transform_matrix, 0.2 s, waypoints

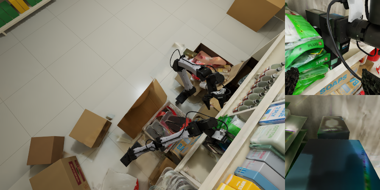R 373 97 711, 99 0 -11, 0 -100 3, 64. L 197 252 724, 75 -64 -17, -65 -76 0, 85. Camera -10 -227 1640, -21 22 -95, 73 69 0
right matrix: 0.114 -0.002 0.994 0.373 0.025 -1.000 -0.005 0.097 0.993 0.026 -0.114 0.711; gripper: 0.064
left matrix: 0.133 -0.647 0.751 0.197 -0.111 -0.763 -0.637 0.252 0.985 0.001 -0.173 0.724; gripper: 0.085

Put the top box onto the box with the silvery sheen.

right matrix: 0.101 -0.001 0.995 0.372 0.008 -1.000 -0.002 0.094 0.995 0.009 -0.100 0.722; gripper: 0.060
left matrix: 0.133 -0.646 0.751 0.197 -0.111 -0.763 -0.637 0.252 0.985 0.001 -0.173 0.724
